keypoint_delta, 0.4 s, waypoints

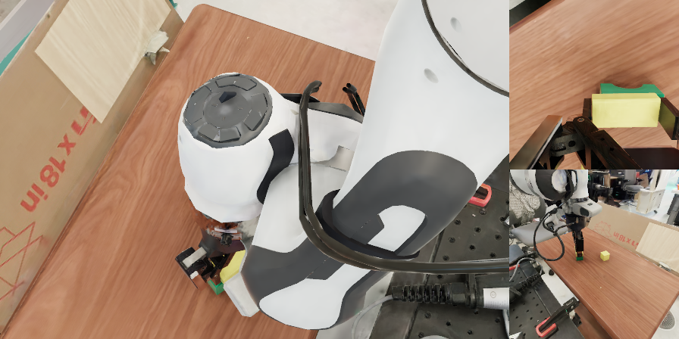R -22 824 303, 0 100 0, -78 0 -62, 65. Camera 863, 0 89 46, 100 0 0

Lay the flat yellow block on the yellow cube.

R501498501466501470535501526
